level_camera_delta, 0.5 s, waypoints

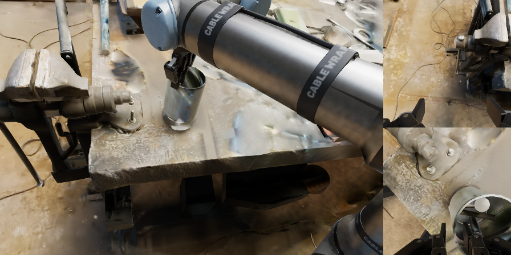R 36 512 512, -5 99 -9, 49 10 87, 28. L -438 330 178, -11 89 45, 95 -3 30, 87. Camera 699, 12 81 58, 99 -14 0

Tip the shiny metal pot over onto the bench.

R498565493500499500501
